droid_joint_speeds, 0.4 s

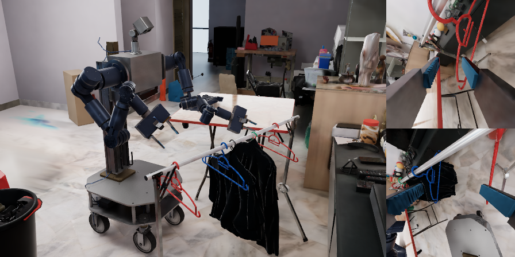R joints 133 -93 76 119 20 -120 -120, 517 -323 464, 55 32 -77, -31 -78 -55, 92. L joints -114 -102 140 -62 53 86 -29, 704 339 354, 72 54 -43, -1 -61 -79, 38. Torso joints 493. Base. Head 17 54. Camera 1379 -1581 1073, -47 81 -34, 87 50 0

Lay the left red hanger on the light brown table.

[0.00, 0.00, 0.00, 0.00, 0.00, 0.00, 0.00, 0.01, -0.01, 0.14, -0.10, 0.51, 0.01, -0.44, -0.39, 0.59, 0.000, 0.000, 0.000, 0.000, 0.00, 0.00]
